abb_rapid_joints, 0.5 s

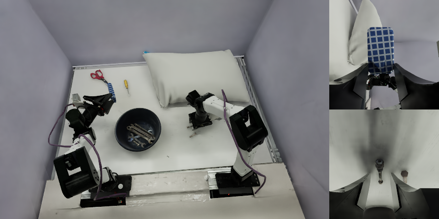R joints 27 109 71 -53 5 105, 292 -127 16, 1 -10 -99, -97 -23 1, 41. L joints 22 77 27 46 46 -85, 366 297 205, 91 -41 -5, 3 -5 100, 51. Camera -111 41 969, 47 -1 -88, -3 -100 -1
T_ROB_R: MoveAbsJ [27.4,109.1,71.3,-53.5,5.0,104.9], vmax, fine, tool0;
T_ROB_R: g_MoveTo 40.8;
T_ROB_L: MoveAbsJ [21.9,77.5,27.3,46.3,46.0,-85.0], vmax, fine, tool0;
T_ROB_L: g_MoveTo 51.2;

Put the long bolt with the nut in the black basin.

T_ROB_R: MoveAbsJ [27.4,108.8,71.7,-54.2,5.1,104.8], vmax, fine, tool0;
T_ROB_R: g_MoveTo 0.0;
T_ROB_L: g_MoveTo 11.6;
